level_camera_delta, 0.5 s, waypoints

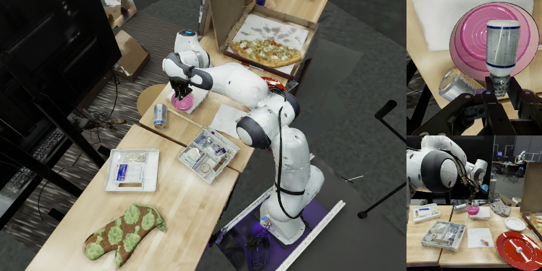R -119 1040 759, -16 97 -19, 74 0 -67, 23. Camera 1169, 0 89 46, 100 0 0

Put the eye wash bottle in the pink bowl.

R497529502500500500477
